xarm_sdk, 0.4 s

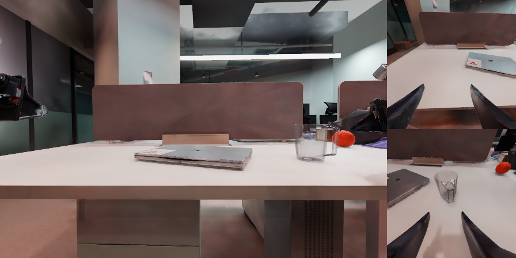R 324 -366 93, 92 20 -33, 20 -98 -3, 58. L 245 295 130, 98 -5 -17, -5 -100 0, 88. Camera -41 -7 105, 100 2 -2, 2 -100 -1
right.set_servo_cartesian([324.2, -365.8, 93.4, -174.7, -70.5, 6.7])
right.set_gripper_position(566)
left.set_servo_cartesian([245.0, 295.3, 130.3, 178.7, -80.0, -1.8])
left.set_gripper_position(850)

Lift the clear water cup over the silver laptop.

right.set_servo_cartesian([339.1, -368.2, 88.8, -177.2, -68.8, 12.7])
right.set_gripper_position(511)
